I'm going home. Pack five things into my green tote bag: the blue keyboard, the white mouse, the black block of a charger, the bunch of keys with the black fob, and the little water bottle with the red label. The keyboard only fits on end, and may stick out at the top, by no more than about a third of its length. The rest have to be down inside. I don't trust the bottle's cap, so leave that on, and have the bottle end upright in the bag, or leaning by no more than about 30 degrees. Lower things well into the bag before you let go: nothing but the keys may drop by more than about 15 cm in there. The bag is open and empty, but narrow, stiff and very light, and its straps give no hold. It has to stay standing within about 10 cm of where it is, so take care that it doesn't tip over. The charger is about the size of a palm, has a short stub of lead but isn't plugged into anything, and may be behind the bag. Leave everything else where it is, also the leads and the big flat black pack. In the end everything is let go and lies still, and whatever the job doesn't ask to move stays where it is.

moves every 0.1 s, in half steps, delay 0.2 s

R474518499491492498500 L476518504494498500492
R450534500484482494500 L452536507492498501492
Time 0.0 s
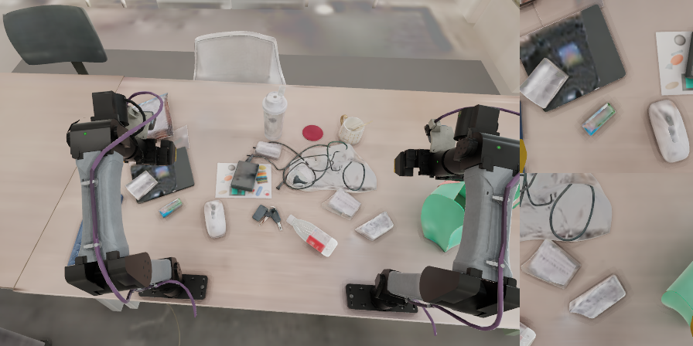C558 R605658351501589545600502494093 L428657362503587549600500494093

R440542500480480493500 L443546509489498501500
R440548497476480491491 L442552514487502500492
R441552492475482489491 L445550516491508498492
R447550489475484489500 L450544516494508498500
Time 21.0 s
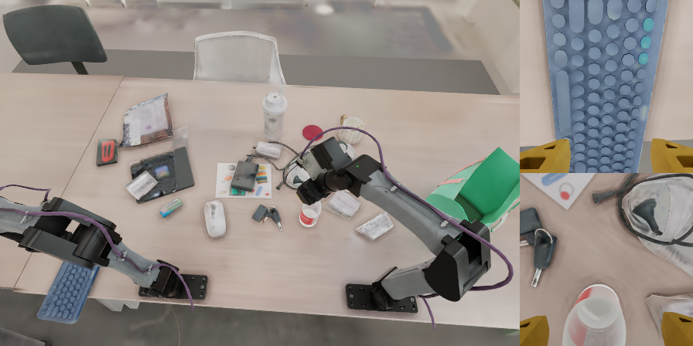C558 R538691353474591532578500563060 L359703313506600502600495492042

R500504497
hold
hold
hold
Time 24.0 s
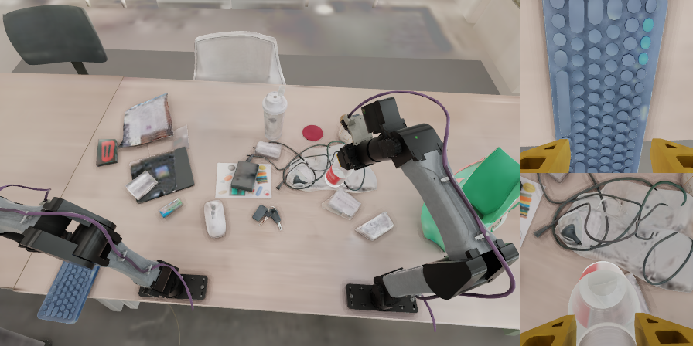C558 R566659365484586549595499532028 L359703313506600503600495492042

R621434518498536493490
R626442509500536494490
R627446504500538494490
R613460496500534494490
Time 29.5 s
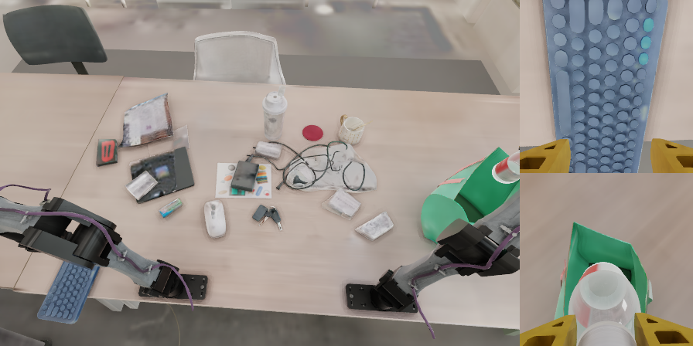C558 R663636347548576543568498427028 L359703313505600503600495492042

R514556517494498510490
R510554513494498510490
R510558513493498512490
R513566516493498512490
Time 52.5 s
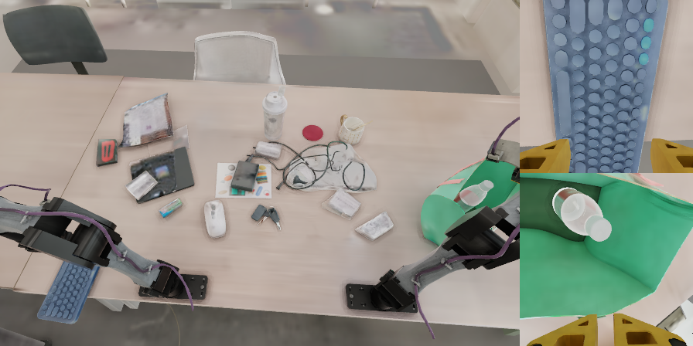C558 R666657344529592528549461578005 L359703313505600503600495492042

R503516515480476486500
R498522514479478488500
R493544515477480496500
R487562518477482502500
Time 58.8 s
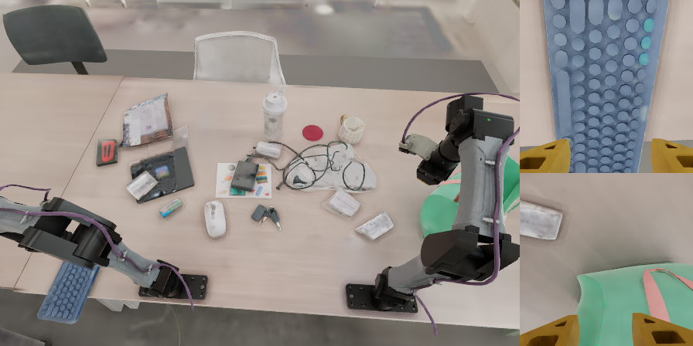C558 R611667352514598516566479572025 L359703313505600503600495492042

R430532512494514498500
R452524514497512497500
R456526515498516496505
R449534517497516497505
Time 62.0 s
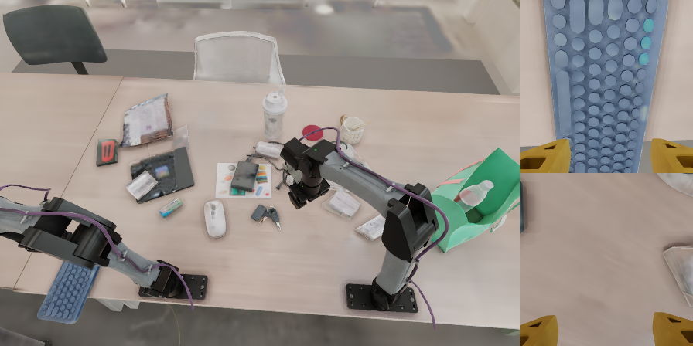C558 R535705350504600503586495551049 L359703313505600503600495492042

R414566506505510507500
R425556508503508505500
R431548510505508507500
R437542513505508507500
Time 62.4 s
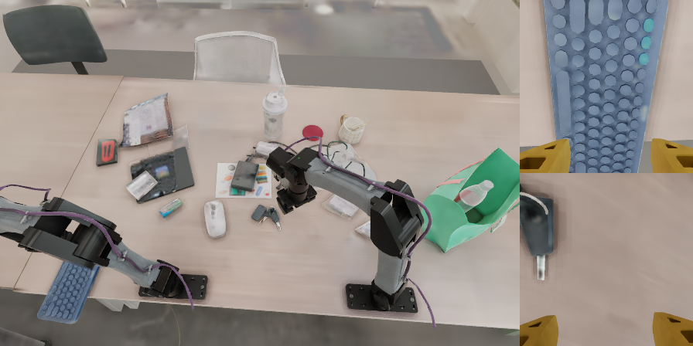C558 R526712348503600502588496548049 L359703313505600503600495492042

R436538511508506506500
R439536511508504506500
R444534511506504505500
R452530514506504505500
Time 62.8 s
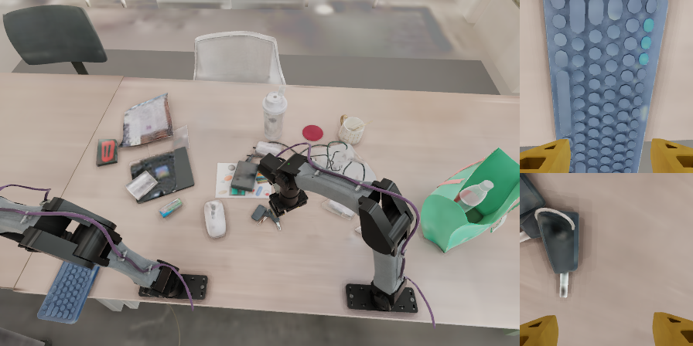C558 R521716347502600502589497545049 L359703313505600503600495492042

R454530514506504505500
R456530512505502504500
R454530511505500504500
R455530510
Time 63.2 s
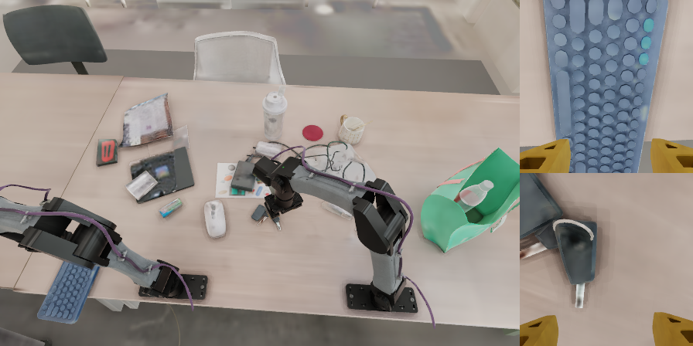C558 R518718347501600503591498542049 L359703313505600503600495492042

R461528509
R467524511
R468522513
R470520514
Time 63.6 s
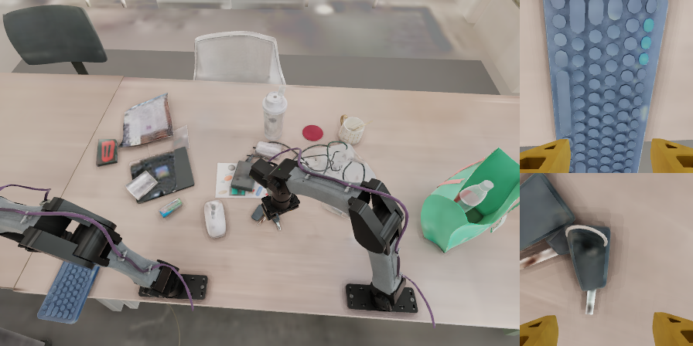C558 R516719347500600503591498542049 L359703313505600503600495492042

R471520512
R471522512
R478520508
R486510507
R493500505
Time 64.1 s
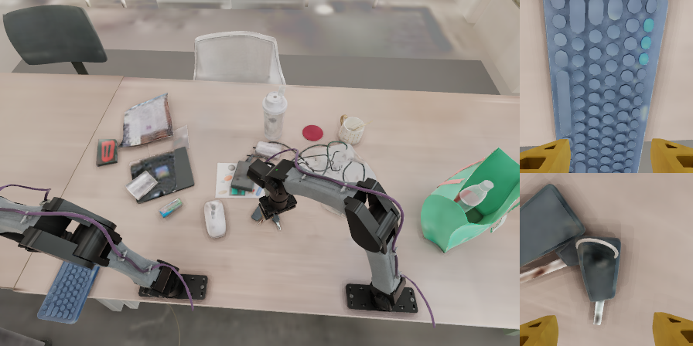C558 R513722347500600503590499543049 L359703313505600503600495492042

R498496506
hold
hold
hold
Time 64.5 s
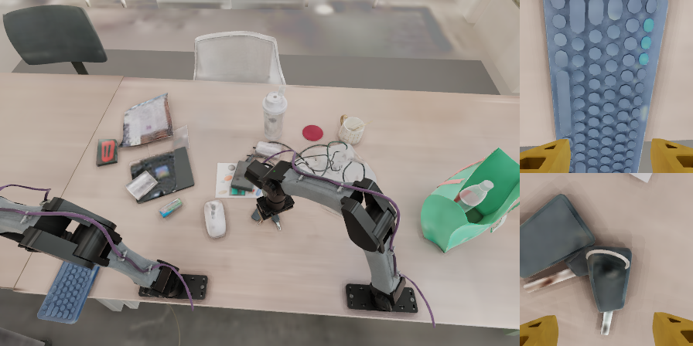C558 R512722348499600504590499543049 L359703313505600503600495492042

R502516501500490500500
R502530501500480500500
R503530500500480500500
R508540496497480497500
R511544493495482496500
R513544490494484495500
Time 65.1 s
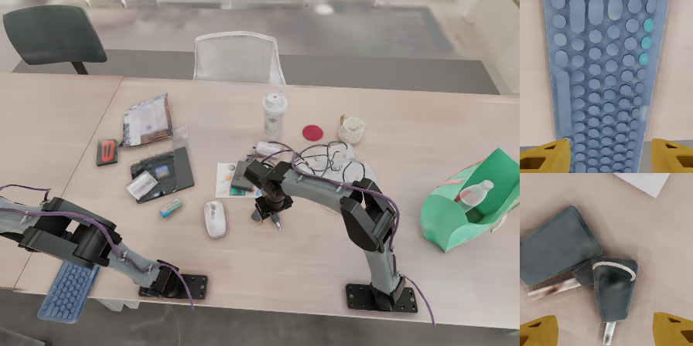C558 R511723349496600506588500548049 L359703313505600503600495492042

R515542492495488496500
R515538492495490496500
R515536492495492496500
R514532493495494496500
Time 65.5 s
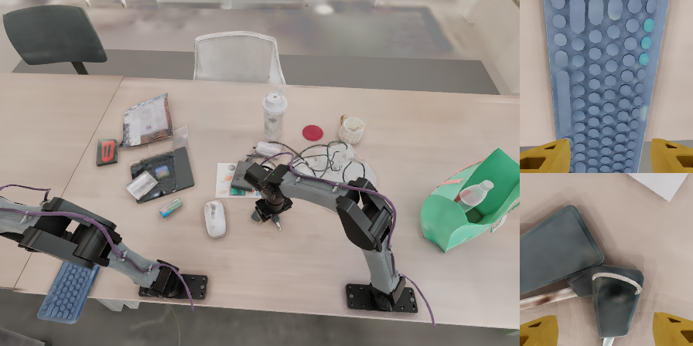C558 R511727349497600506586500551049 L359703313505600503600495492042

R515532492495494496500
R516532490495494496500
R517528489494494495500
R516524490494494495500
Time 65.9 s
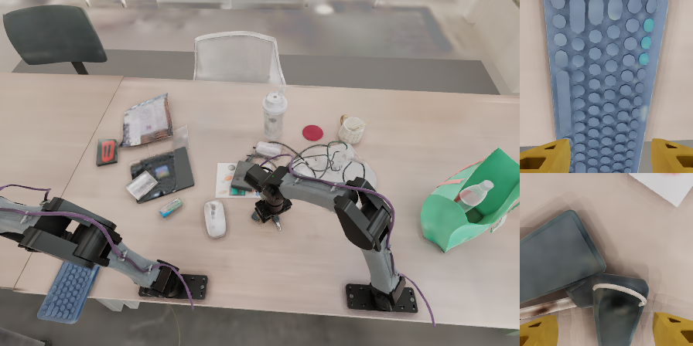C558 R511729349496600506586500552049 L359703313505600503600495492042

R516522490494494495494
R516520490495494496494
R516518490495496496500
R513516490495496496500
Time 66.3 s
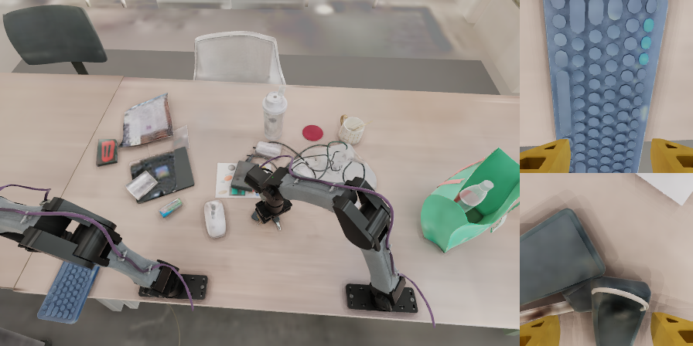C558 R511730349497600506585500552044 L359703313505600503600495492042

R507508495
R505506494
R504504495498500499464
R503502497498500499464
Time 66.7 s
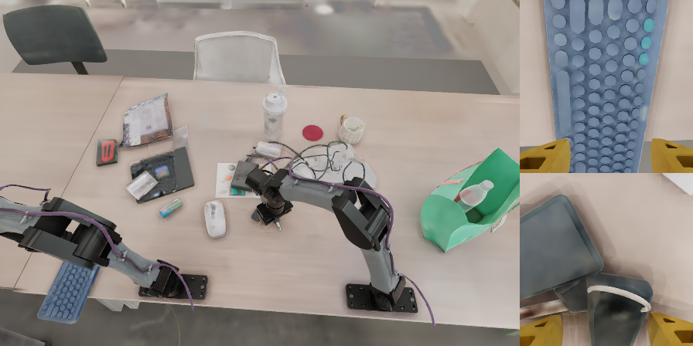C558 R512732348498600505584499554044 L359703313505600503600495492042

R500498500500500500480
R500498500500500500480
R500498500500500500480
hold
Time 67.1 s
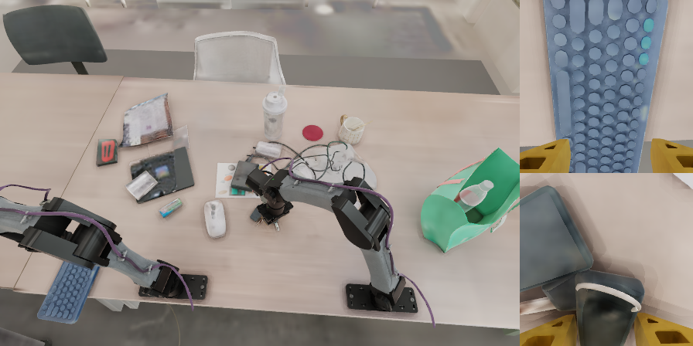C558 R512732348498600504584499554028 L359703313505600503600495492042

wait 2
R502466501
R503436503
R527406520
R548382540502498504490
R582370555503496505490
R603362560505496507490
R573386538505494507490
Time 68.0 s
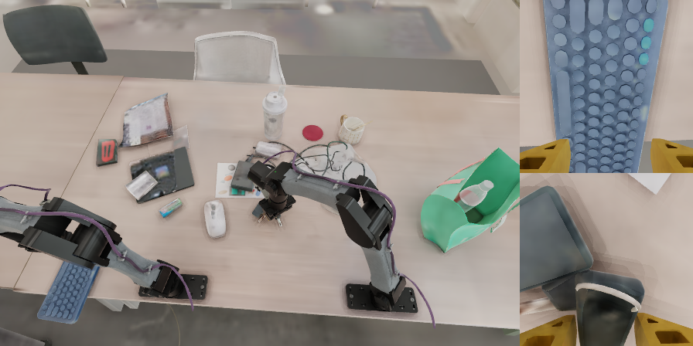C558 R518724352499600502584500554028 L359703313505600503600495492042

R572394532506490508490
R578396531505488507490
R597386537506488508490
R614370548511490509490
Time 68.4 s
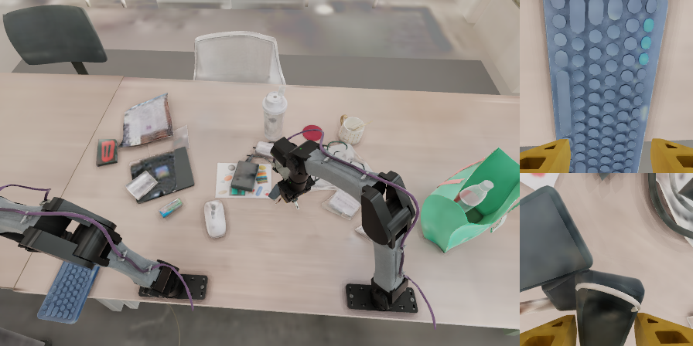C558 R530713360497600502583501556028 L359703313505600503600495492042

R618368539514490509490
R615372528514486509490
R602388512512486507490
R590402505510486506490
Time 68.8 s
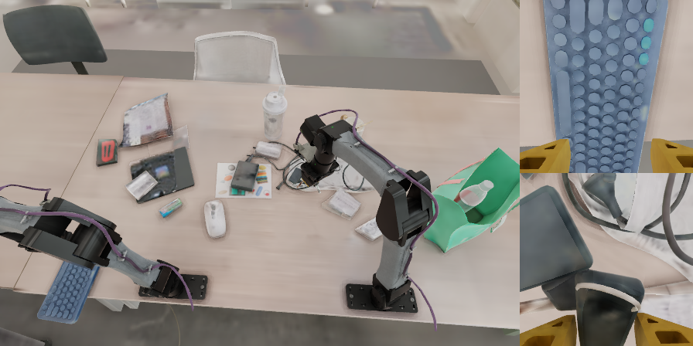C558 R552698371494600506583502556028 L359703313505600503600495492042

R578410497510488506490
R552422494510488506490
R553420492512490507490
R559416492515492507490
